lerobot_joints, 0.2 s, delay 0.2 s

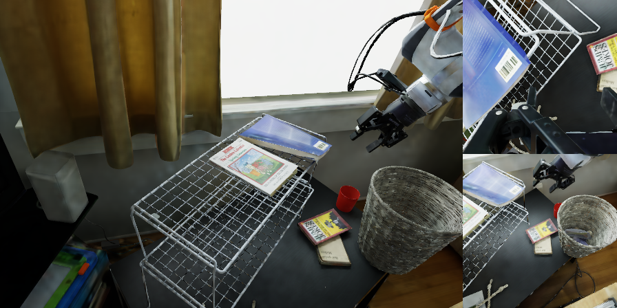R joints -33 17 5 -127 47 133 133, 517 -164 416, 25 48 -84, -24 -81 -53, 70. Camera 11 445 870, 74 -31 -60, -34 -94 7
{"j1.pos": -32.9, "j2.pos": 17.4, "j3.pos": 4.6, "j4.pos": -127.1, "j5.pos": 46.8, "j6.pos": 133.1, "j7.pos": 133.0, "grip.pos": 80}

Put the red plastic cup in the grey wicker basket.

{"j1.pos": -28.5, "j2.pos": 33.7, "j3.pos": 1.1, "j4.pos": -108.9, "j5.pos": 26.8, "j6.pos": 130.6, "j7.pos": 132.4, "grip.pos": 94}
